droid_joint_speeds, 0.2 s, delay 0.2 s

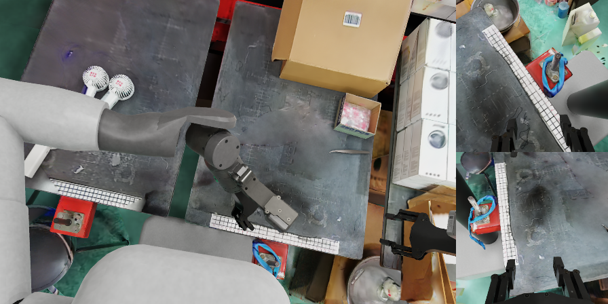R joints 75 108 -99 -97 49 -21 77, 228 -377 162, 12 76 -64, 99 -16 0, 47. L joints -79 25 94 -111 -42 39 -46, 214 -110 121, -31 -50 -81, -84 54 -1, 53. Camera 133 10 867, 27 -4 -96, 17 -98 9

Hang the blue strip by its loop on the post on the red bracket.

done
